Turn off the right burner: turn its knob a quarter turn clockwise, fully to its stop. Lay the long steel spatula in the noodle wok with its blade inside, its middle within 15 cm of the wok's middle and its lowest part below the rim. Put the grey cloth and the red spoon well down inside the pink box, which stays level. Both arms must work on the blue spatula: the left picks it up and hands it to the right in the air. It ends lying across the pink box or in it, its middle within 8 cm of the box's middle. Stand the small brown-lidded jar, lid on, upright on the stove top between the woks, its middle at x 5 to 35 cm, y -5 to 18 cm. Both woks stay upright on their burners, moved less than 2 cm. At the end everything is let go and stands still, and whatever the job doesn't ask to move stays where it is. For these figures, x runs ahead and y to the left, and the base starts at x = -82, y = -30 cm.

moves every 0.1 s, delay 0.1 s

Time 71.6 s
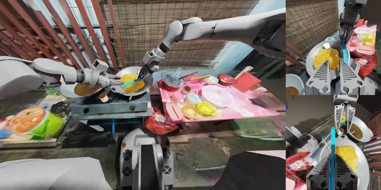C553 R495602366443582494447469579015e603525310 L463597359550564558565516426043e380530237 E500554

R514504506499506500500 L482493538497493500500
R518505507498508500500 L484491534498495501500
R520505508498509500500 L486489532498495500500
R520504508498508500500 L486482537499495500500e500522524
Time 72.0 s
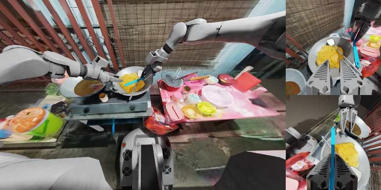C553 R500603368443582497454471584015e606526308 L458601368546570555571508430043e381522249 E500554

R520504509498508500500 L485478540500494499500e501535526
R520505509498509500500 L493480535499495498500
R526506510497511500500 L490495527496495499500
R531507512497513500500 L485495527495495499500
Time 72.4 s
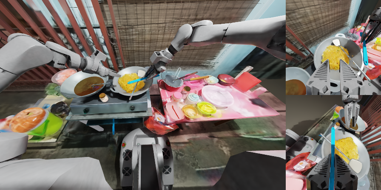C553 R508605371442582501464474590015e611526305 L452599379543572554576504435043e382531259 E500554

R534508513497515500500 L483495528495494499500
R535508513496515501500 L482495527494494500500
R548511518495520501500 L474498525491493502505
R562515522493526501500 L465498525489491503505
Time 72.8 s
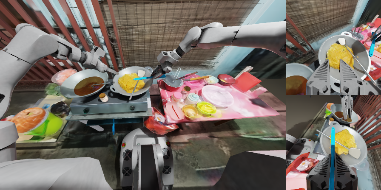C553 R521607377442581508484479596015e617527299 L444602388538578549581497441044e385532270 E500554

R568517522492529500500e517513477 L459495517488492505507
R569517523492529500500e513514480 L457494508488493506505e512462528
R568522519491529501500 L453491496489495508508
R568520521492529501500 L447487489490496510507
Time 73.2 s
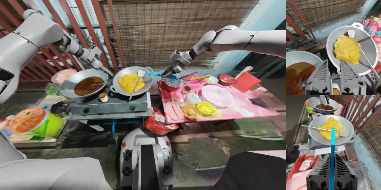C553 R546613386447582521523490597015e622530292 L428607389528590534586492450052e390523283 E500554

R550512517495520500500 L456489485492497509507
R532507511497512500500 L465486488495498507500
R523505510498510500500 L470489485495499506506
R524505509498510500500 L470493484495499507500
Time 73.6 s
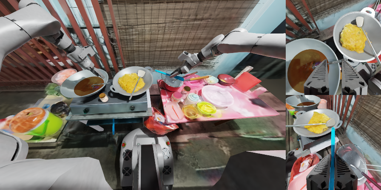C553 R564617393453584528547497588015e624532289 L412607380516596521588496452060e392510286 E500554

R521505507498509500500 L459494473492499510509
R519504507498508500500 L448495463489499512507
R511502505499504500500 L444490464489499513510
R504501503 L446493462489500513508
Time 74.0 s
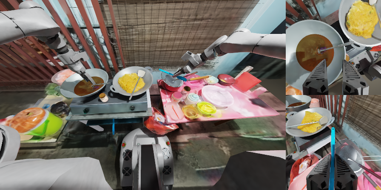C553 R571619395456585530557500582015e624532289 L395609363501600504588501453070e394502286 E500554

L447493462489500513511
L449496461488501513508
L456496468490501511508e510484505
L463496474492501509505e510485505
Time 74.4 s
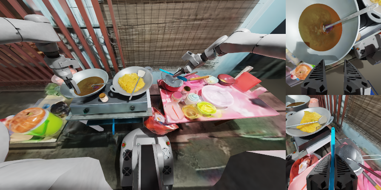C553 R572619395456585530558500582015e624532289 L375610346484598486588507452081e396497287 E500554

L473493489496501507500
L484496495498501504500
L492498498
L497498501e503496501
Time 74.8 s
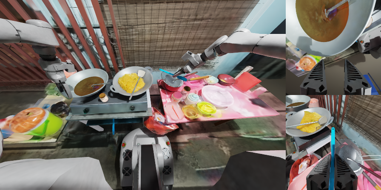C553 R572619396456585531557500582015e624532289 L364610336475594477587511451085e398493289 E500554

L498499501e503496501
L498497504
L498498503
L498499502
